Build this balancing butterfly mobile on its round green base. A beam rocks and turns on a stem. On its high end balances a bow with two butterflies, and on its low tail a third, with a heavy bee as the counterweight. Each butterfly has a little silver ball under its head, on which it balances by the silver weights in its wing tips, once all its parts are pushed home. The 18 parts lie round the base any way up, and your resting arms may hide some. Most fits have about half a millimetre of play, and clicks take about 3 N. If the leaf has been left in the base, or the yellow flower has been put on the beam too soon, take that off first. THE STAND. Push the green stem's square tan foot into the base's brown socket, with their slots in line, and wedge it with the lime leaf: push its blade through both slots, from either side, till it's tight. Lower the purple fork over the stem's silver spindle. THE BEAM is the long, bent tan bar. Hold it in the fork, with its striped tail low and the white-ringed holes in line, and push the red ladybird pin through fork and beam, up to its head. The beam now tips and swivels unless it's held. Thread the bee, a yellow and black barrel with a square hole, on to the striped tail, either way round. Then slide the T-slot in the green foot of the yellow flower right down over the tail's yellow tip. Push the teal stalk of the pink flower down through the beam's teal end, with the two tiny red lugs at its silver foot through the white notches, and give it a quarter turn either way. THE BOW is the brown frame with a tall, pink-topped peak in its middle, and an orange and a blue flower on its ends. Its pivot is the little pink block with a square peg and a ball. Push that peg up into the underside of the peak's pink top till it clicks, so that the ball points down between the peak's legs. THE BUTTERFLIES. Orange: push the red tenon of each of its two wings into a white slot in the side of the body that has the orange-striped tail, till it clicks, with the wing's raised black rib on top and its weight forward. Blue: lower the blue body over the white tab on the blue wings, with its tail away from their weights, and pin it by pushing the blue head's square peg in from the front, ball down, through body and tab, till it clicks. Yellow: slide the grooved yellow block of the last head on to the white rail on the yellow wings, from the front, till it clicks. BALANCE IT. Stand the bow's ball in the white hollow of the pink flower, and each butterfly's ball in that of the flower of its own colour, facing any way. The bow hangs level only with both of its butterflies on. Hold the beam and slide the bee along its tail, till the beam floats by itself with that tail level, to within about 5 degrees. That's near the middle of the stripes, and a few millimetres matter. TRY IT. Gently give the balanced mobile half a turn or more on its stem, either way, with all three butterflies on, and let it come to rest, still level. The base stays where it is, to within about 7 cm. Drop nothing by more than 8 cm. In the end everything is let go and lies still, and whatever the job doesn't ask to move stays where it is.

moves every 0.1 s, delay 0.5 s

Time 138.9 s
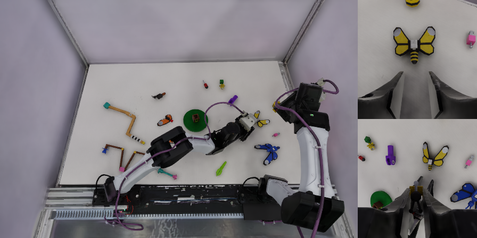C561 R593685364518570569567543439017 L579731369580518557558501418033

L499501502
L499501502
hold
hold
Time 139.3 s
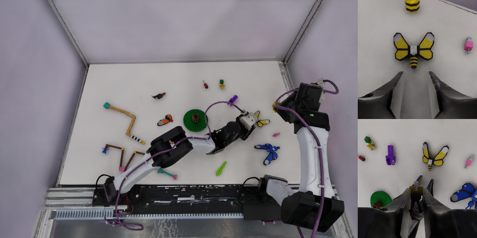C561 R593685364518570569567543439017 L580729369580516557558500418033

hold
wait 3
L505505504
L509509507
L512512510500499501500
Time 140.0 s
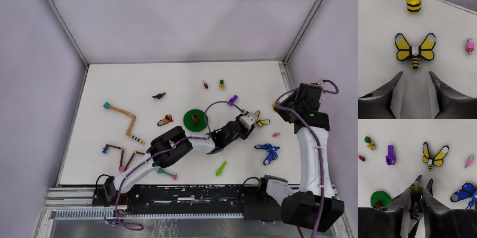C561 R593685364518570569566543439017 L580729370580516557558499419033

L509515509
L507515506499500503500
L505512504
L505509504
L505509503
L506509503
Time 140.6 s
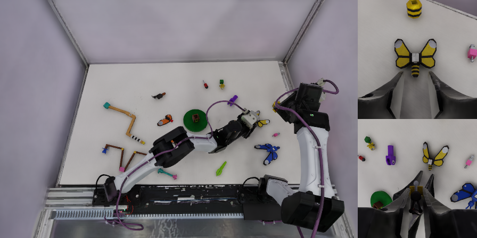C561 R593685364518570569566543439017 L584731373580514558559499419033

L505510502
L503509501499501503500
L501508499499501503500
L500505499
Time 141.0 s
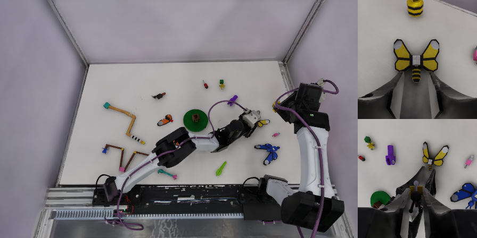C561 R593685364518570569566543439017 L586733374580514559559499419033

L500504498
L500503499
L499504498
L500504498
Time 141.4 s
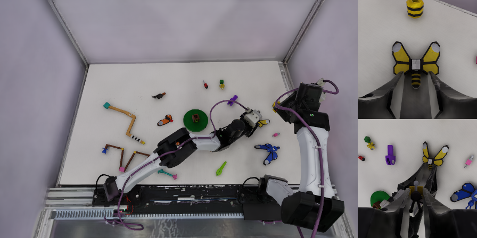C561 R593685364518570569566543439017 L587734375580515559559499419033

L500503499
hold
hold
hold
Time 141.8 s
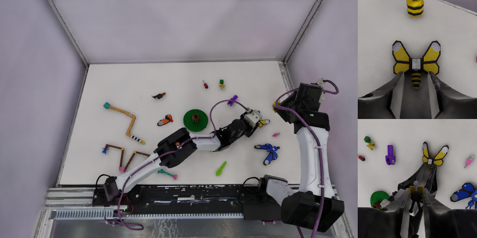C561 R593685364518570569566543439017 L587734375580515559559499419033

L500499500500500500467
L500499500500500500467
L500499499500500500477
L500499500500500500490
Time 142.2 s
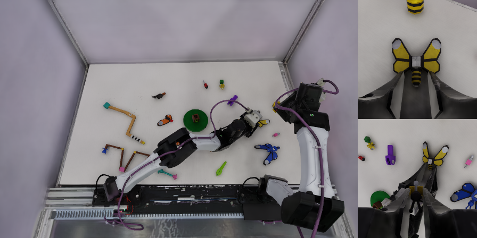C561 R593685364518570569566543439017 L586735375579517558559500419033

L500499500500500500489
L500499500500500500489
hold
hold
